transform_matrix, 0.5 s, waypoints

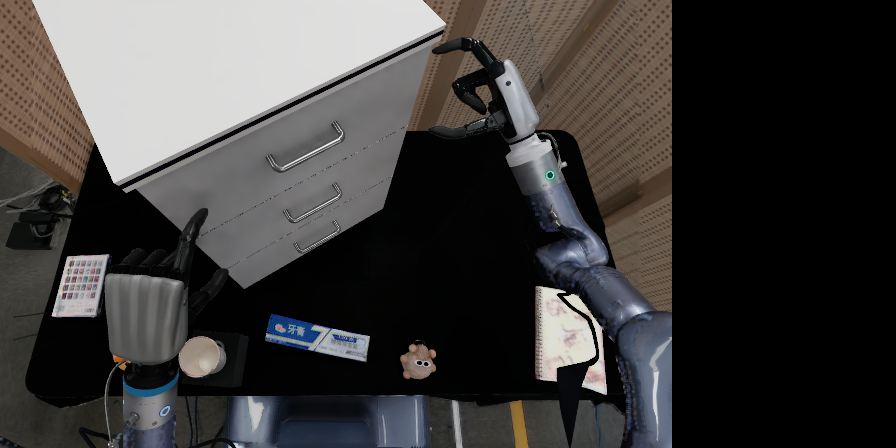R 573 -178 488, -9 99 14, 85 0 53, 93, tips -12 80 135, -17 157 142, -21 85 84, -35 80 71, -51 87 61. L 362 121 452, 82 -38 -43, 47 2 88, 91, tips -18 82 134, -12 158 137, 6 84 83, 22 84 71, 39 90 64. Camera 218 -34 886, 38 -1 -93, 0 -100 1
right matrix: -0.521 0.849 -0.087 0.573 -0.167 -0.001 0.986 -0.178 0.837 0.528 0.143 0.488; gripper: 0.093; thumb: -0.012 0.080 0.135; index: -0.017 0.157 0.142; middle: -0.021 0.085 0.084; ring: -0.035 0.080 0.071; little: -0.051 0.087 0.061
left matrix: 0.326 0.469 0.821 0.362 0.925 0.021 -0.380 0.121 -0.196 0.883 -0.427 0.452; gripper: 0.091; thumb: -0.018 0.082 0.134; index: -0.012 0.158 0.137; middle: 0.006 0.084 0.083; ring: 0.022 0.084 0.071; little: 0.039 0.090 0.064

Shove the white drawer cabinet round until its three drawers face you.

right matrix: -0.510 0.854 -0.104 0.585 -0.138 0.038 0.990 -0.146 0.849 0.519 0.098 0.492; gripper: 0.095
left matrix: 0.326 0.468 0.821 0.375 0.924 0.023 -0.381 0.129 -0.197 0.883 -0.425 0.452; gripper: 0.095; thumb: -0.018 0.083 0.133
